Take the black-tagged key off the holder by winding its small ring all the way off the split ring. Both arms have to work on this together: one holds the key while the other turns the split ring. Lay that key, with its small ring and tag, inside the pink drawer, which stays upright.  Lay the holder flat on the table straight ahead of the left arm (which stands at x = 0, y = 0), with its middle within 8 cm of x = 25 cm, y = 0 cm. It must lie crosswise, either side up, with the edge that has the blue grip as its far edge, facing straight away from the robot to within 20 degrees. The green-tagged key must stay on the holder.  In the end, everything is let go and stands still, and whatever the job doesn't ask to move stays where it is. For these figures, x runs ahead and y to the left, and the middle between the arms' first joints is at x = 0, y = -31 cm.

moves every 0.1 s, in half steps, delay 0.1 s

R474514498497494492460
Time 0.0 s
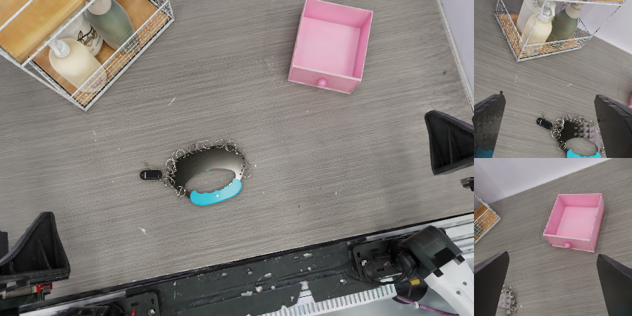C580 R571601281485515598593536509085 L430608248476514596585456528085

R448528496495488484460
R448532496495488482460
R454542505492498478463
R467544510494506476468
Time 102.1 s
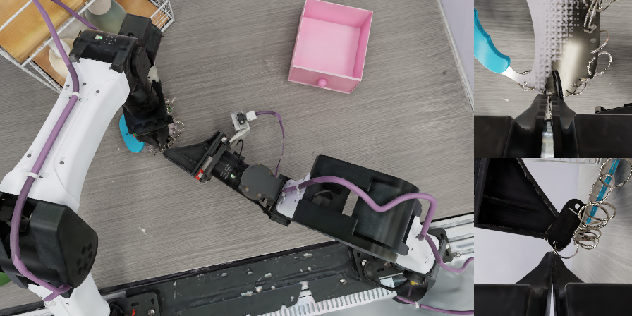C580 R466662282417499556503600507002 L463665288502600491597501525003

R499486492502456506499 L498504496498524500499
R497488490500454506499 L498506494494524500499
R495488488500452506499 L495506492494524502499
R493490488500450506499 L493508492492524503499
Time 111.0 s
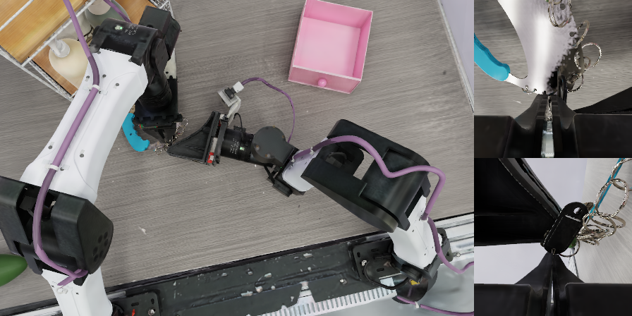C580 R467661282403497525498600506002 L466664289499599490600502506003

L492488507
L492492505
L492492505
L492494505
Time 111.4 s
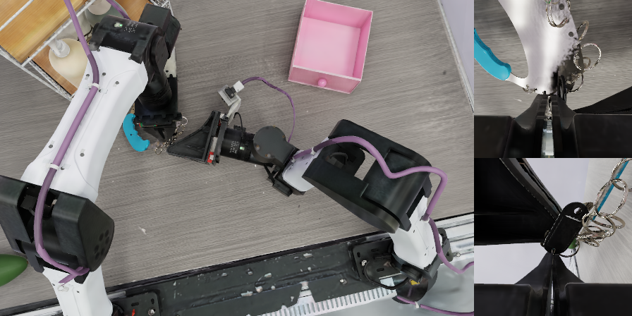C580 R467660282403496526498600506002 L466663290499599489600502506003

L492494505
L492494505
L494494504
L494496504
L494496502
L494498502
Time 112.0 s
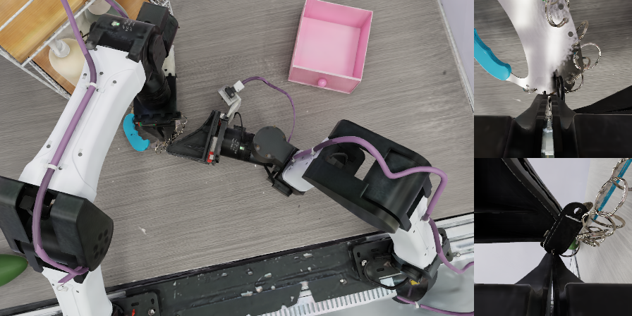C580 R467660283404496526497600507002 L466663290500599489600501506003

R500504500 L494498502
R500504500 L494498502
R500504500 L496498502
R500504500
R500506500
R500506498 L496500500
R500506498 L496500500
R500506498
R500506498
R500504498
R500504500
R500506500
R500504500
R500504500
R500504500
R500502500500498496499
R500500500500498494499
R500500498498498494514
R500500498498498494508
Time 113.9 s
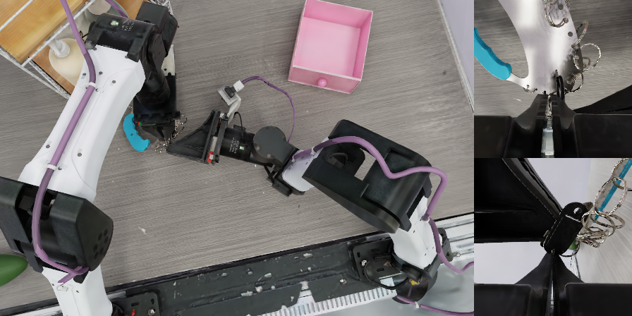C580 R467660283404495526497600507003 L466662290500599489600501506003

R500500500498500494506
R502508504495502492500
R502508504495502492500
R502508504495502492500
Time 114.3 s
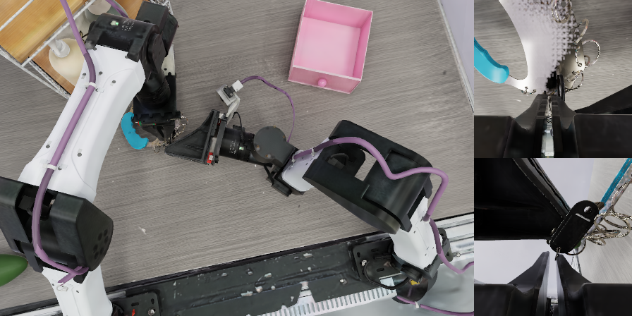C580 R467659282403494525496600508010 L466662290500599490600501506003

R502508504495502492500
R502510504497502492500
R502510504498502494500
R504510504 L498500498500494500499
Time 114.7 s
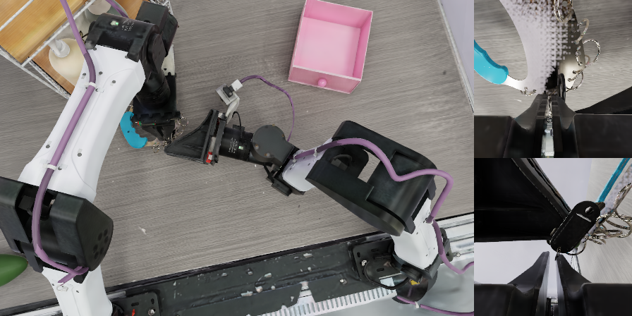C580 R467658282403496525498600507010 L466662290500599490600501506003

R504510504 L498500498500490500499
R504510502 L496500496500476500499
R504508504 L494498496500464500499
R502506504 L492496497500452500499
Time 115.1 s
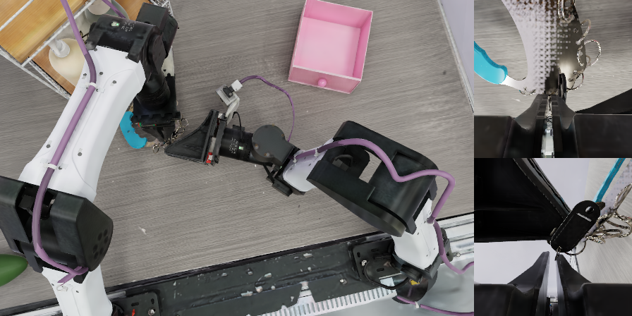C580 R467659282403498524499600506010 L466663290499599489599502510003

R502502504 L490492501502446500499
R502508502 L492488503504444498499
R502512500 L492484505506444498499
R502512500 L492484505508444497499
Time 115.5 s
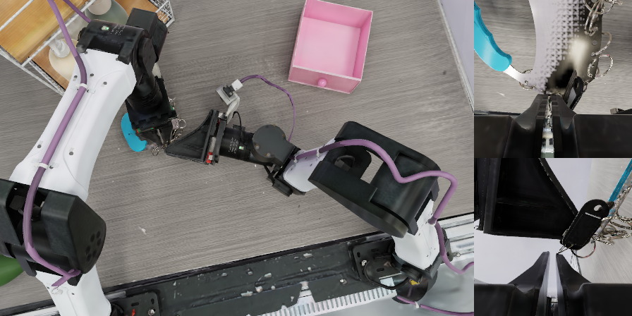C580 R467658282403496524498600507009 L464664288500599487595504532003

R502514500 L492484505508442497499
R502514500 L494486502508442497499
R502514500 L494486504506442498499
R502514498 L494486504506442498499
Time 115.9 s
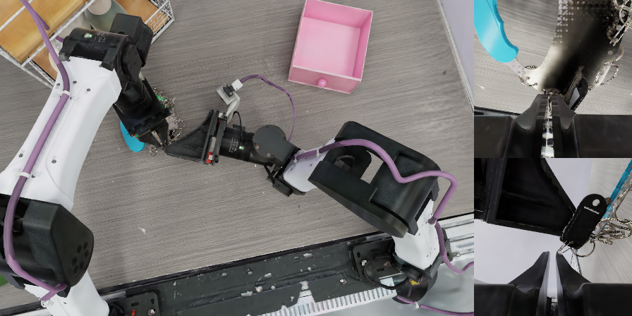C580 R467658282403496525498600507009 L462664288502599488584504554003

R502512498 L494486504506442498499
R502512498 L496486502506442498499
R502512500 L498484502506444498499
R500514500 L500482500506444498499
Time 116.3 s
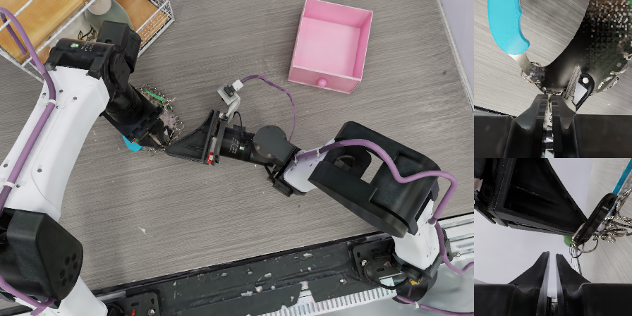C580 R467658282403496525498600508009 L461665287504599490567505574003

R500514500 L500482498506442496499
R500512500 L500482496504442496499
R500512502 L500482496504442496499
R500512500 L502482498504442496499
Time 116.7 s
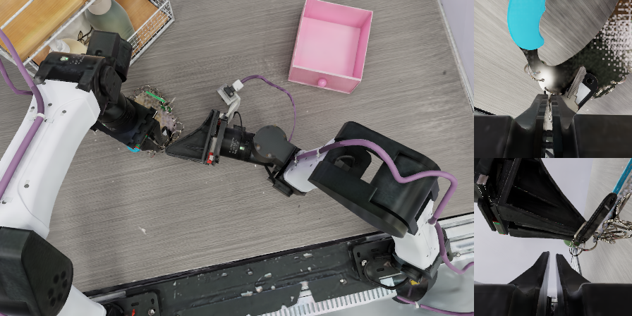C580 R467658282403496525498600508009 L460665286505600493547504588003

R500512500 L502484498504442496499
R500512500 L502484496504442496499
R500512500 L502484496504442496499
R500512500 L504484500504456494499
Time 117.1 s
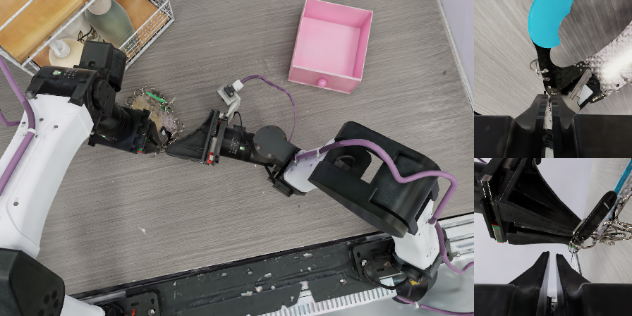C580 R467658282403496525498600507009 L459664284505600495524504597003

R500510500 L504484504504470494499
R500508500 L504486506504484494499
R500508500 L502490504502490496499
R500504500 L502490502502492496499
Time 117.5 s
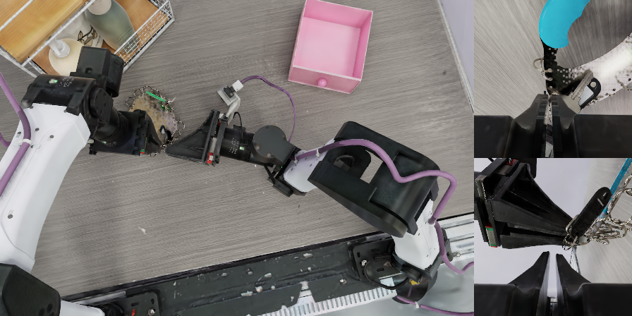C580 R467659282403497525499600507009 L460664284506600497511503599003

L502488502502494496499
L502488500502496496499
L500490500
L502494498
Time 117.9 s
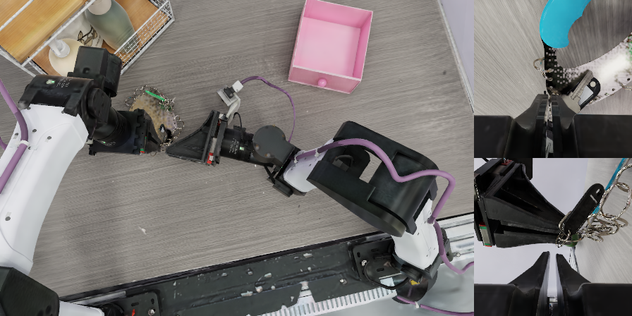C580 R467659282403498525499600506009 L460663285507600498508502600003

hold
hold
hold
hold
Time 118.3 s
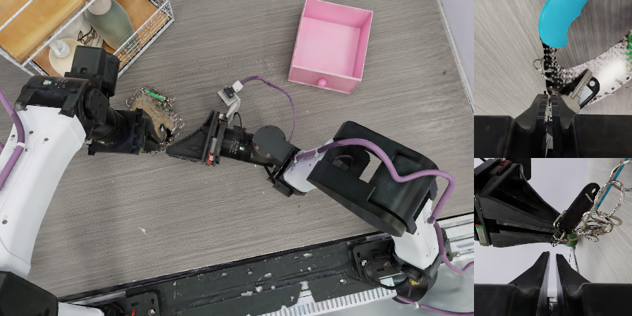C580 R467659282403498525499600506009 L460662285508600498508501600003

R500498500500500500506
R500498500500500500506
R500498500500500500505
hold
hold
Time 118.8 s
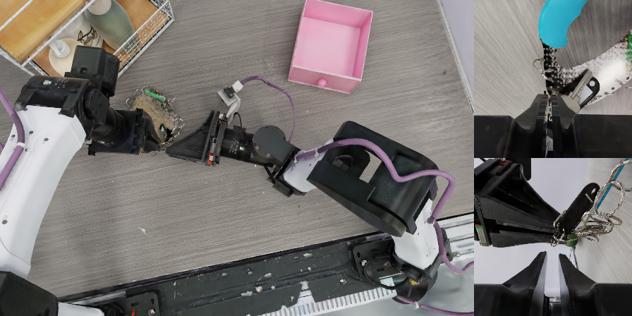C580 R467659282403498525500600506014 L460662285508600498508501600003

hold
R500498500498500500500
R500498502496500500500
R502498506486500501500
R503498510480498501500
R503498514472498502500
R503496518470498502500
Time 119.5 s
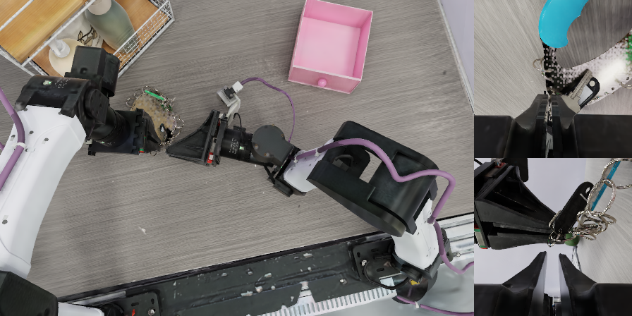C580 R467660282403500525500600501014 L460662285508600498508501600003

R503494518468498502500
R501490516468498502500
R499486510478498504500
R497482508486498505500
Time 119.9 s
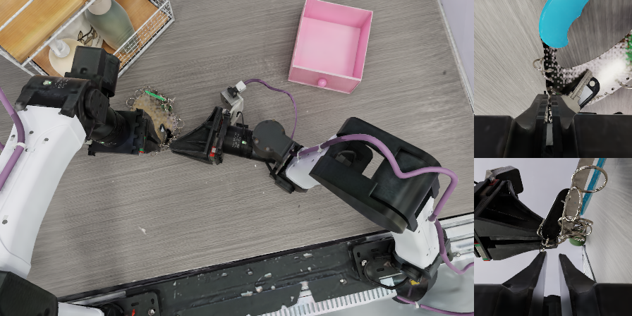C580 R469662284404505526502599485014 L460662285508600498508502600003

R494476506494496506500
R494474504498496506500
R494474506500496506500
R494472506502498506500
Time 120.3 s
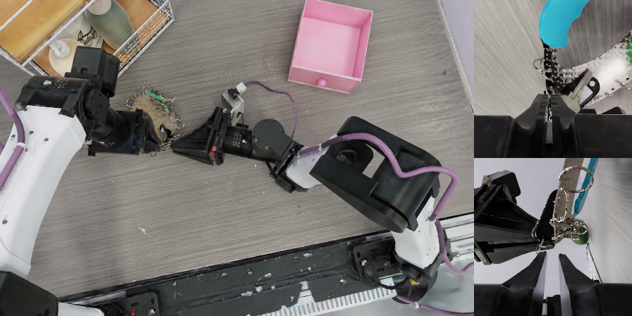C580 R469663284403507525502598480014 L460662285508600498508502600003

R494472506505498508500
R494476504504500506500
R496480502504500506500
R498482502
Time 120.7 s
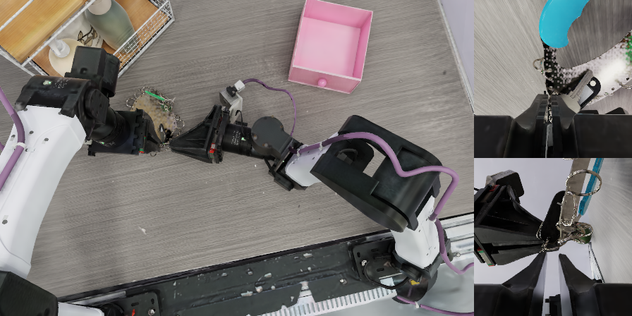C580 R468662285403506524501598480014 L460662285508600498508502600003

R500484500
R500486500
R500490500
R500496500
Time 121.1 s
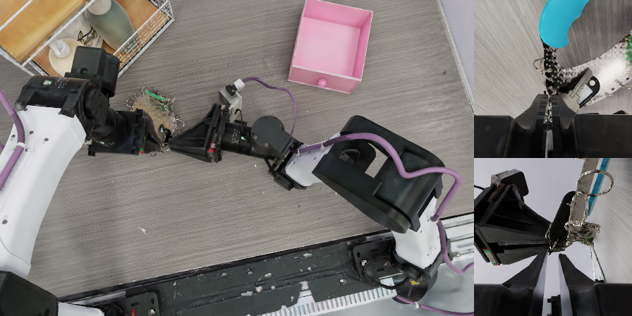C580 R468660285403505524500598481014 L460662285508600498508502600003

hold
hold
hold
R500504500
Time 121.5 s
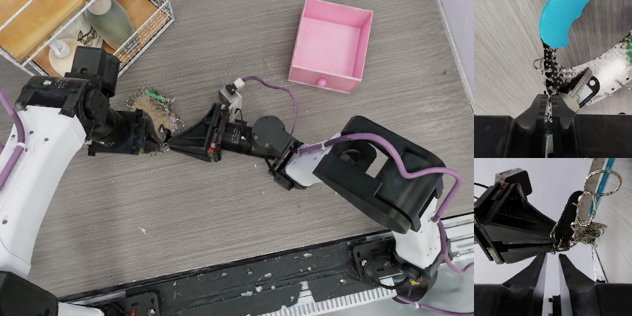C580 R468659285403503524499598482014 L460662285508600498508502600003

R500504500
R500506500
R500506500
R498506500
R498508502502500498500
R496508502504500496500
R494508502506500496500
R494512502508500495500
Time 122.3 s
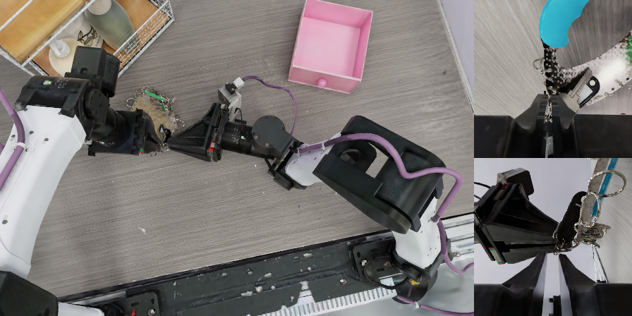C580 R468659285403503524498598482014 L460662285508600498508502600003

R494514502508500493500
R496516500506500494500
R498518498504500494500
R498518498504500494500
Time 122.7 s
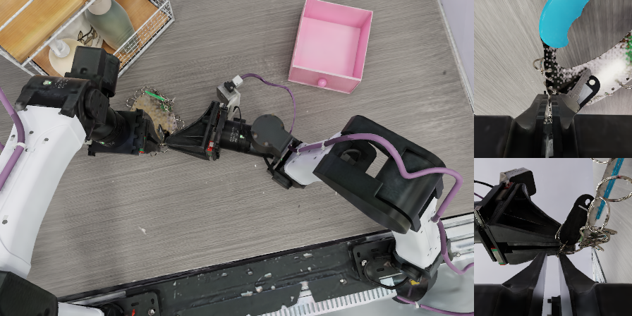C580 R467658285403502524498599485015 L460662285508600498508502600003

R498518498502500494500
R498518498
R498516500
R500514500
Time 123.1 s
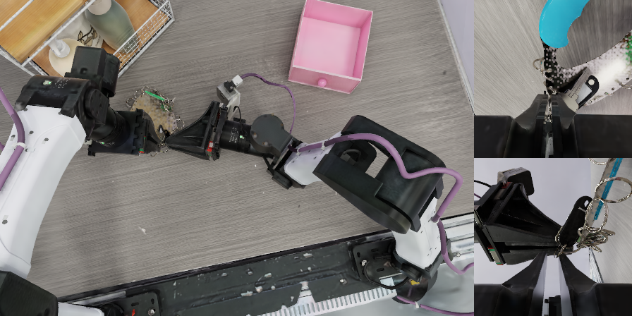C580 R467659285403502524499599487015 L460662285508600498508502600003

R500512502
R500510502
R500510502
R500510500
R500510500
R500510502
R500508502
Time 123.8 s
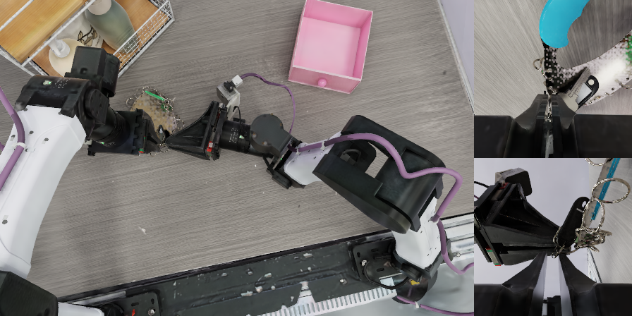C580 R467659285403503524500599487015 L460662285508600498508502600003

R502508502
hold
R500490498
R500492498
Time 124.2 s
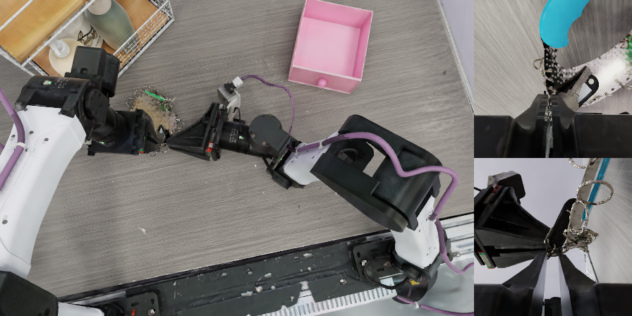C580 R467661286403505525502599485015 L459662285508600498508502600003

R500492498
R500492500
R500492498
R500492498
R500492500
R500492500
R500492500
R500490498508498501500
R500490500514498501500
R500490498520498499500
R500488498522498498500
R500488498518498499485
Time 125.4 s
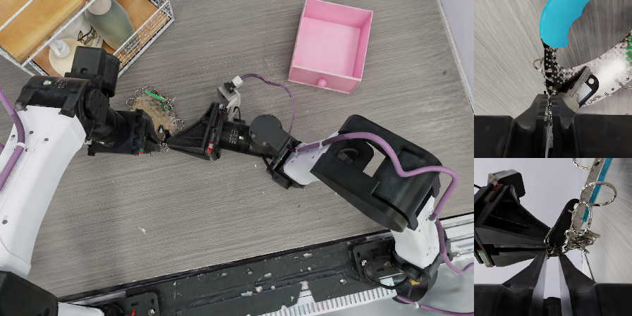C580 R467661286403505525502599490015 L460662285508600498508502600003

R500488498512500499485
R500488498508500499492
R500490498
R500490500
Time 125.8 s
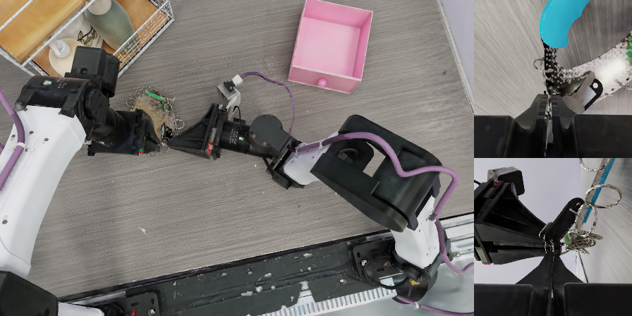C580 R467661286403504525502600495002 L459662285508600498508502600003

R500490500
R500490498
R500492500
R500492498
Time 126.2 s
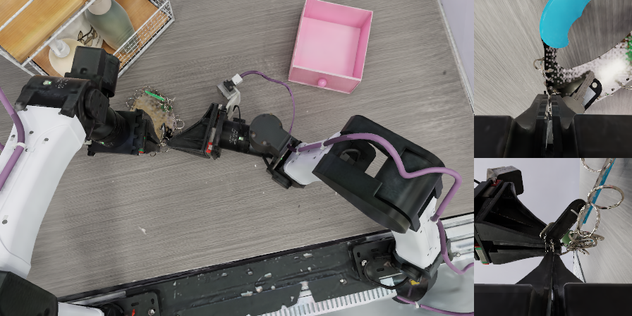C580 R467661286403505525504600496002 L459662285508600498508502600003

R502492500
R500492500
R500492500
R500492498
R500492498
R502492500
R502492500
R500492500
R500492500
R500494500
R500494500
R500494500
R500494500
R500494500
R500494500
R500494500
R500494500
R500494500
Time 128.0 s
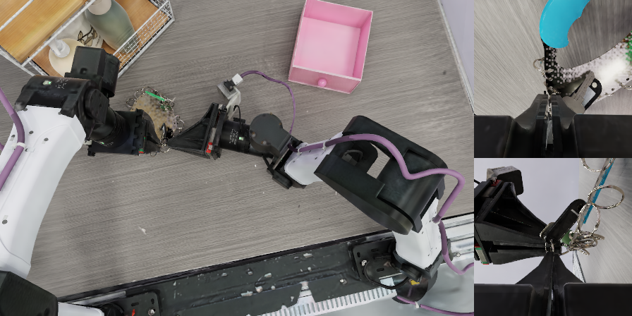C580 R468661286403505525504600496002 L460662284508600497508502600003

R500494500
R500494500
R498496500
R498496502
R498496502
R500494502
R498496500
R498496500
R498496500
R500496502
R500496502 L498500506500510500499
R498496500 L497500510500520500499
R498496500 L497500516500530500499
L497502518498536500499
L499506518498540502499
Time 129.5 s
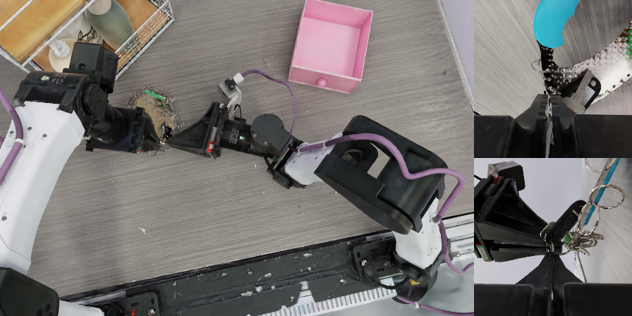C580 R468660286404503526503600497002 L459661286508600497516501599003

R498504496 L499506518498540502499
R498504496 L499506512500530502499
R498504496 L495508510500518502499
R498502496 L495508508500510502499
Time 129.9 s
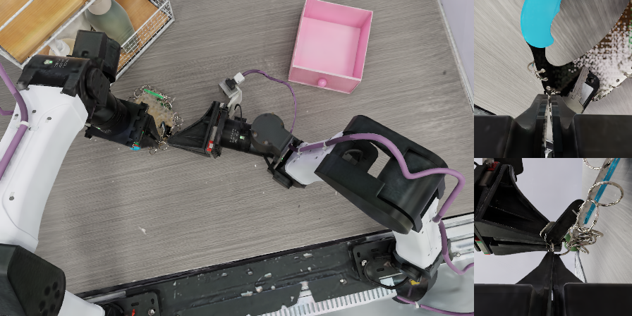C580 R468660286404503526502600496002 L460661287508600495532503595003

R498504496 L497508508
R498504498 L497508510
R498504498 L497508510
R498502498 L497506510
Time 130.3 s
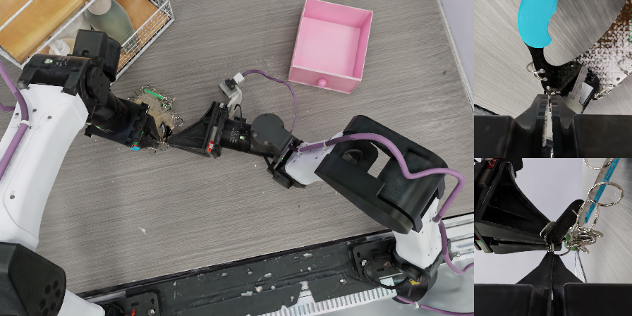C580 R468660286404504526503600496001 L460661287508599494535503594003

L497504508
L499502508
L498500506
R498498498 L498500506
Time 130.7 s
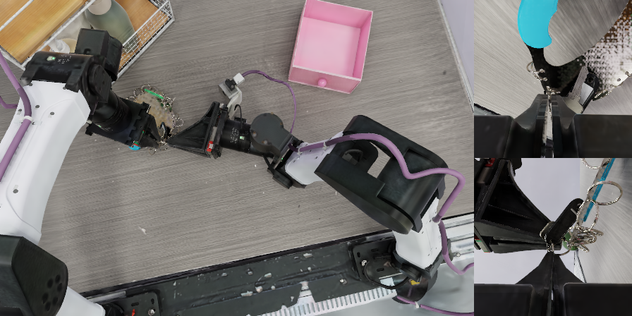C580 R468661286404505526504600496001 L460662287508599493536504593003

L498500506
L498500506
L498500506
L498500506
L498500506
L500500506
L500500506
L500500504
L498500504
L498500504
L500500504
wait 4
L500498506502508500499
L503498510502520500499
L503498512502530500499
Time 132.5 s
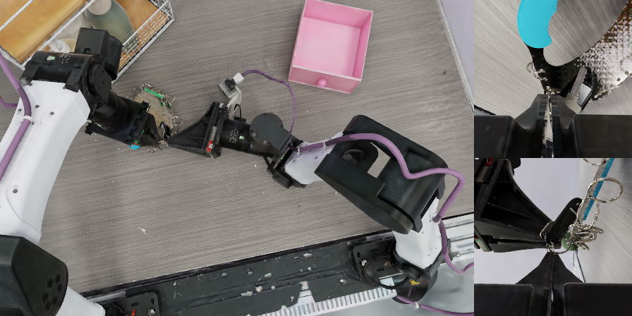C580 R468660287404505526504600496001 L459662288507600494536503593003

L505500512500536498499
R502502494 L509500511500540498499
R502502496 L508502505498542498499
R502504496 L510500503498544498499
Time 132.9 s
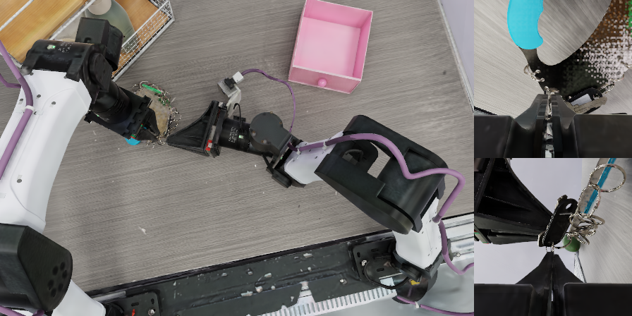C580 R467660287404504526503600497001 L459661290507600494549502587003

R502504496 L512500505498544500499
R502504496 L512498505498544500499
R502504496 L515498507498544500499
R502506496 L515498507500544498499
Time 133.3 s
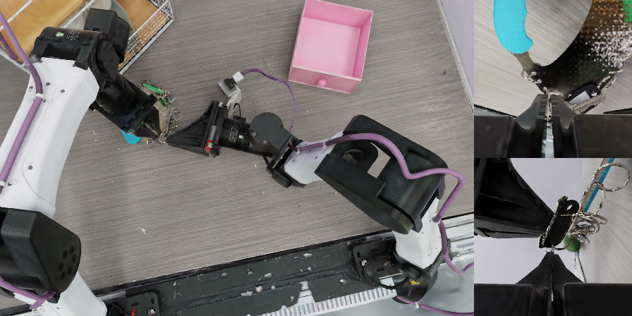C580 R467659287404503526502600497001 L460661291505599492564503577003

R502506496 L517498507500544498499
R502506496 L514500505502534498499
R502506496 L512500503502524498499
R502508496 L510500503502514498499
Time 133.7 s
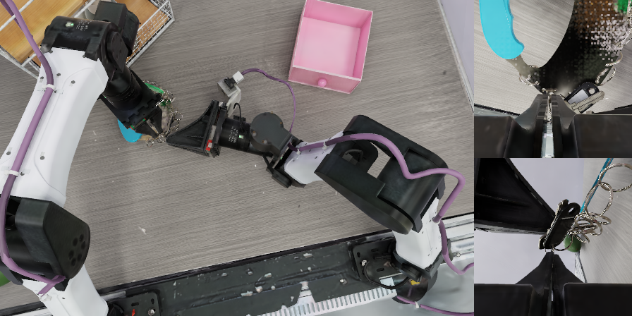C580 R467659287404503526502600497001 L461661292504599490576504565003

R502508498 L510500503502510496499
R502508498 L510500503502508496499
R502508498 L510500503502506498499
R502508498 L510500503502506498499
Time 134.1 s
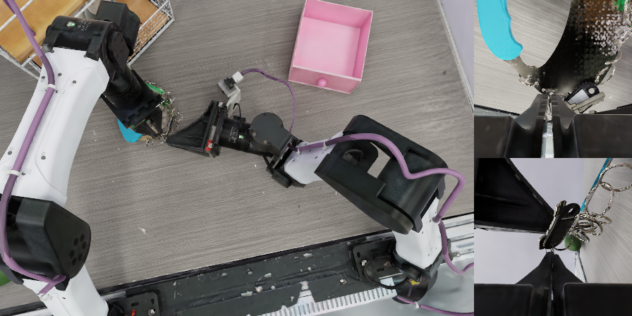C580 R467659287403503526502600497001 L461661292504599490578503563003

R502508498 L510500503
R502508498 L510500503
R502506498 L506500504
R502506500 L506498504
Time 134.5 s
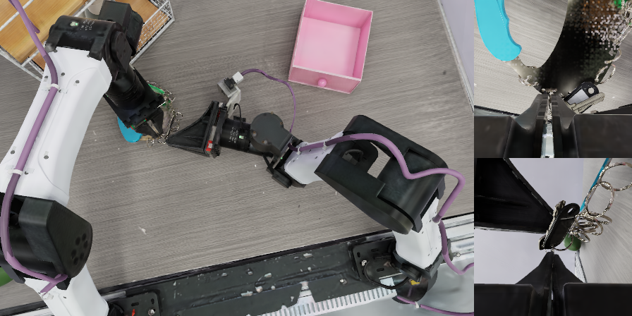C580 R467659286403503526502600497001 L461661292503599490579504561003

R502504500 L504498504
L504498504
L504498504
L504498504
L504498504
L504498504
L504498504
L504498504
L504498504
L504498504
L502498504
L502498502
L502498502
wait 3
L504498504500510498499
L508498505500520498499
L511498507500532498499
R498504494 L512498503500538498499
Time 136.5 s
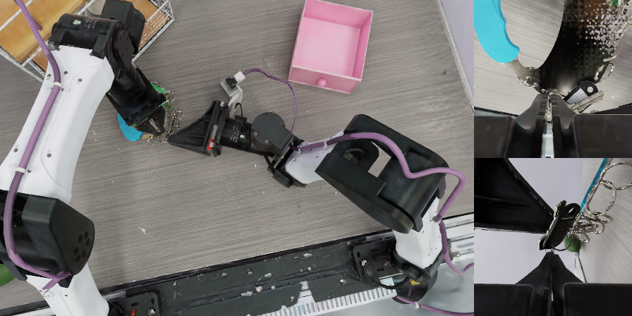C580 R468660287404503527502600497001 L462661293503600491581503558003

R495504490 L512498499498542498499
R495502488 L512498497498544500499
R493502486 L514496495498546500499
R493502486 L516498495498548500499
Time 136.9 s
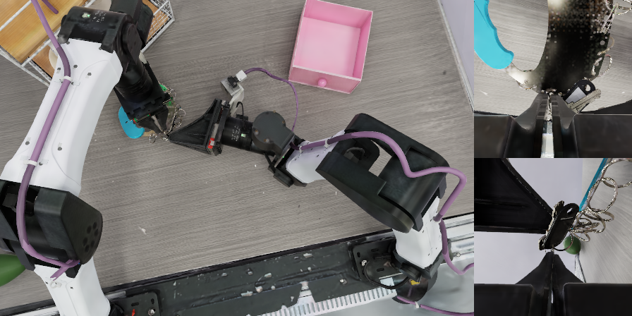C580 R468660288404503528502600497001 L463661295502600491590502544003

R493502486 L516496493498548500499
R493502486 L517496491496548500499
R493504486 L519496491496548500499
R493504486 L519496489496548498499
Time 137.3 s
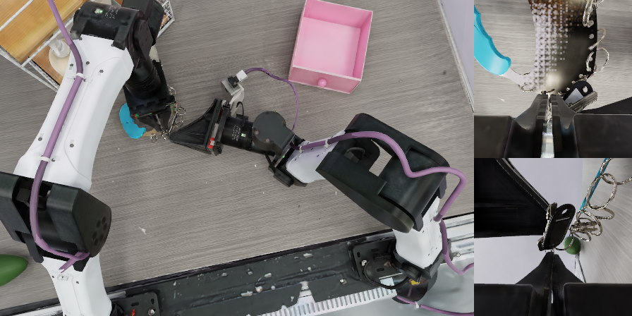C580 R468660288404503528502600497001 L464661295500600491596503526003

R493504484500494500499 L517496487496536498499
R493504484500494500499 L515496487496526498499
R493504484500494500499 L513496485496518498499
R493504484500494498499 L511498485494514498499
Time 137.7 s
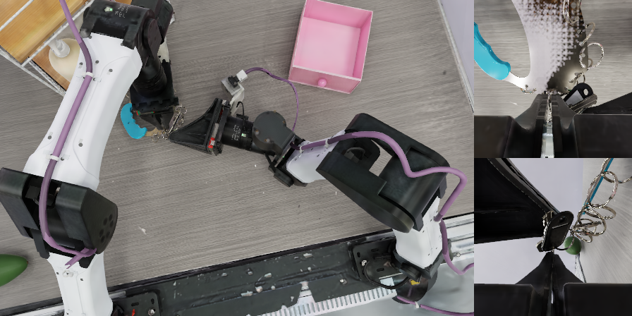C580 R469659288404503528502600497001 L465661296499600492599502514003

R493504484500494498499 L511498485494512498499
R493504484500494498499 L511498485494510498499
R493506484500494498499 L509498485494510498499
R493504484500494498499 L509498485494508498499
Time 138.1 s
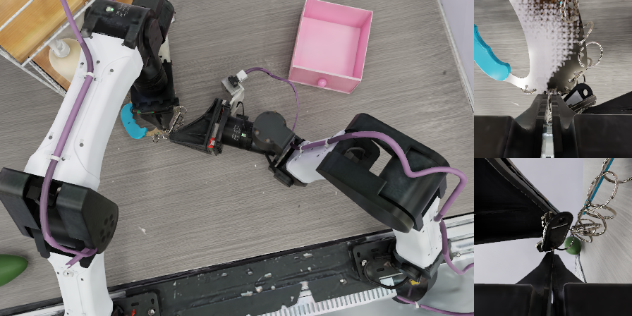C580 R469659288404503528502600497001 L465661296499600492599502512003

R493504484500494498499 L509498485494508498499
R493504484500494498499 L513498483494516498499
R493506484498494498499 L517498483494526498499
R493506484498494498499 L519498483494534498499
R493504486500494498499 L521498482494538500499
R493504484500494498499 L521498480494540500499
R493504486500494498499 L523498478494540500499
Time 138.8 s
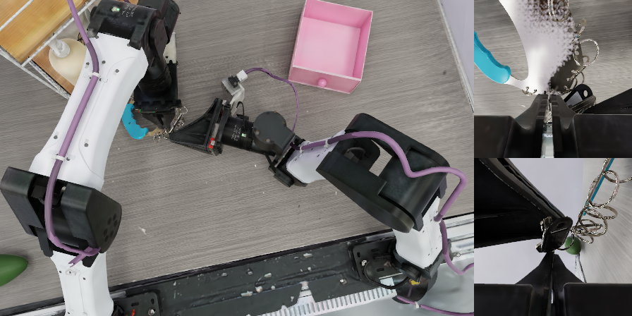C580 R469659288404503528502600497002 L466661296498600492600503502003

R493504486500494498499 L522498476492540499499
R491504487500494500499 L524496476492542499499
R491504487 L522496476492534497499
R491504487 L520496476492526497499
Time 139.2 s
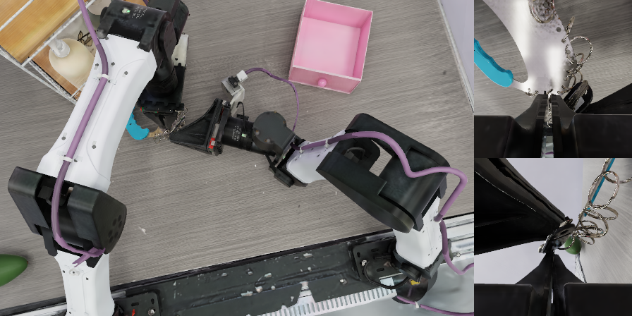C580 R469659288404503528502600497002 L467661296496600493599504488003

R491504487 L518498477490518497499
R491504487 L518498477490514497499
R491504487 L518496477492512497499
R491504487 L518498477492512497499
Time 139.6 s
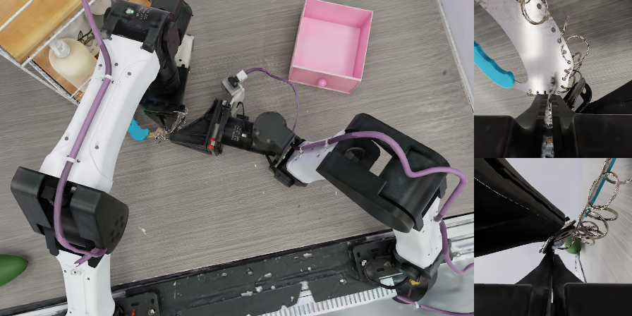C580 R469659288404503528502600497002 L467661296495600493599504484003

R491504487 L516498477492510497499
R491504487 L518498477492510497499
R491504487 L514498477492510497499
R491504487 L511498479492510497499
R491504487 L507498481492510497499
R491504487 L505498482492510497499
R491504487 L501498484492510497499
R491504489 L499498486492510497499
R491504489500496498517 L499498486492510497499
R491504489500496498517 L499498486492510499499
R493504490500496498514 L499498484492510499499
